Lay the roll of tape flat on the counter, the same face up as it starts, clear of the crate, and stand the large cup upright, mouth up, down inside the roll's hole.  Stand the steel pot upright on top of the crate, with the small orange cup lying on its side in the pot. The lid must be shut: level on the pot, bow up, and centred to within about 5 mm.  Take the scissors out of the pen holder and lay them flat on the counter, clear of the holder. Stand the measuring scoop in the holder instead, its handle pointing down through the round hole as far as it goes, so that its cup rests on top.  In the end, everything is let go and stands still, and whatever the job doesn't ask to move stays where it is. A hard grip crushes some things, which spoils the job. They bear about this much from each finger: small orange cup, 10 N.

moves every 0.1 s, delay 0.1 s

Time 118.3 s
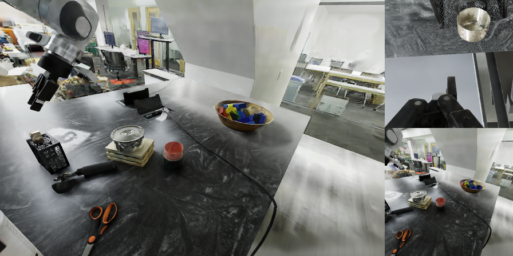C532 R381561362460578452572495431054e410509280

done
